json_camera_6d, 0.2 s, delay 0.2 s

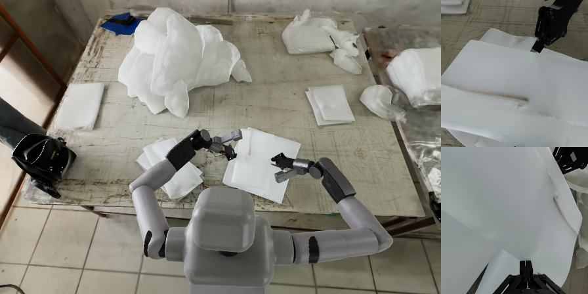R 273 64 1244, -60 -13 79, -26 -90 -34, 0. L 84 45 1270, 67 30 68, 10 87 -49, 0. Camera 1253, -1 -49 -87
{"right": {"position": [0.273, 0.064, 1.244], "rotation": [-0.760, 0.409, -0.505, -0.258, -0.903, -0.343], "gripper": 0.000}, "left": {"position": [0.084, 0.045, 1.270], "rotation": [0.737, -0.396, -0.549, 0.102, 0.867, -0.488], "gripper": 0.000}}

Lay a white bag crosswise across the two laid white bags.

{"right": {"position": [0.377, 0.089, 1.251], "rotation": [-0.769, 0.392, -0.506, -0.244, -0.910, -0.334], "gripper": 0.000}, "left": {"position": [0.205, 0.047, 1.283], "rotation": [0.735, -0.331, -0.592, 0.001, 0.873, -0.488], "gripper": 0.000}}
